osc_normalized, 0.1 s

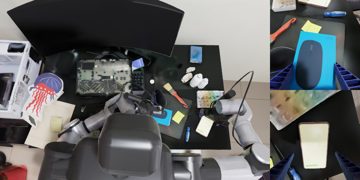R 273 -472 43, 1 -1 -100, -44 -90 0, 103. L 284 -165 52, 1 -71 -70, -100 5 -6, 88. Camera 37 -34 1210, 32 1 -95, 6 -100 1

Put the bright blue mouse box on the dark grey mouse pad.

[0.000, 0.000, 0.000, 0.000, 0.000, 0.000, -1.00, 0.010, 0.008, -0.031, 0.006, -0.010, -0.003, -0.02]
